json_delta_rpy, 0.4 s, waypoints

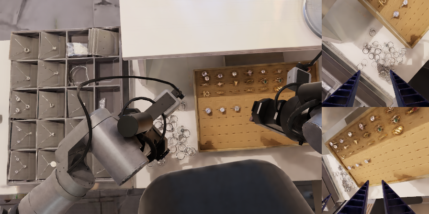R 277 -214 114, 28 24 -93, -42 -84 -34, 28. L 297 18 92, 23 -31 -92, -82 -57 -2, 61. Camera 116 29 1113, 22 -4 -97, -16 -99 0

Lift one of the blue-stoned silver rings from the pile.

{"right": {"position": {"x": 0.2, "y": -0.2, "z": 2.9}, "rotation": {"roll": 2.1, "pitch": 3.6, "yaw": -2.2}}, "left": {"position": {"x": -6.2, "y": -12.8, "z": -21.7}, "rotation": {"roll": 1.5, "pitch": 2.4, "yaw": -3.8}, "grip": 0.58}}
